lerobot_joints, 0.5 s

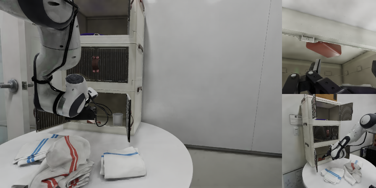R joints -15 67 22 -90 -16 196 -16, 803 106 101, 68 26 -69, -35 94 1, 87. Camera 47 -354 347, 98 16 -12, 16 -99 3
{"j1.pos": -14.6, "j2.pos": 66.8, "j3.pos": 22.1, "j4.pos": -90.3, "j5.pos": -16.2, "j6.pos": 196.1, "j7.pos": -16.5, "grip.pos": 100}

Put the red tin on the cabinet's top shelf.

{"j1.pos": -30.7, "j2.pos": 100.8, "j3.pos": 58.6, "j4.pos": -64.1, "j5.pos": -19.9, "j6.pos": 187.0, "j7.pos": -63.0, "grip.pos": 100}
